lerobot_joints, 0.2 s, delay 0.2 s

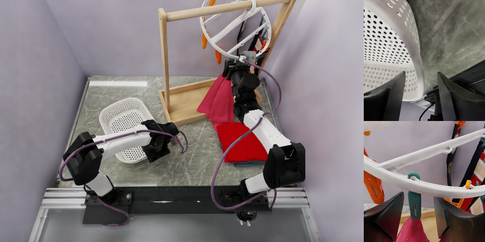R joints 12 84 63 33 8 -3, 479 -225 377, 98 8 21, 7 -100 2, 45. L joints -52 92 64 -62 -11 7, 172 137 89, 16 11 -98, -85 -50 -19, 50. Camera -176 5 957, 52 -2 -85, 0 -100 2
{"right_j1.pos": 11.8, "right_j2.pos": 83.9, "right_j3.pos": 63.2, "right_j4.pos": 32.8, "right_j5.pos": 7.5, "right_j6.pos": -2.8, "right_grip.pos": 52, "left_j1.pos": -52.5, "left_j2.pos": 92.0, "left_j3.pos": 63.6, "left_j4.pos": -61.6, "left_j5.pos": -10.9, "left_j6.pos": 7.0, "left_grip.pos": 58}

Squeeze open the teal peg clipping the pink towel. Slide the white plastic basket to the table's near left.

{"right_j1.pos": 11.8, "right_j2.pos": 84.9, "right_j3.pos": 63.8, "right_j4.pos": 33.8, "right_j5.pos": 6.3, "right_j6.pos": -1.7, "right_grip.pos": 0, "left_j1.pos": -51.6, "left_j2.pos": 92.3, "left_j3.pos": 61.3, "left_j4.pos": -58.6, "left_j5.pos": -11.0, "left_j6.pos": 7.5, "left_grip.pos": 0}
